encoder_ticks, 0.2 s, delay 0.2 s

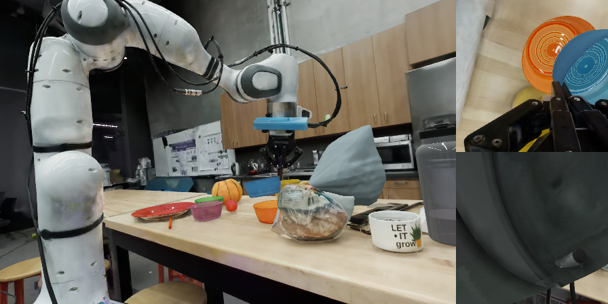R joints -23 -1 -20 -118 13 114 -55, 420 -334 130, 9 18 -98, -11 98 17, 2. Camera -301 -552 195, 88 47 3, 47 -87 -12
1784,2042,1822,706,2198,3350,1427,2

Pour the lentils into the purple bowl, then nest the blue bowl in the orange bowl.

1758,2092,1799,747,2283,3318,1343,0
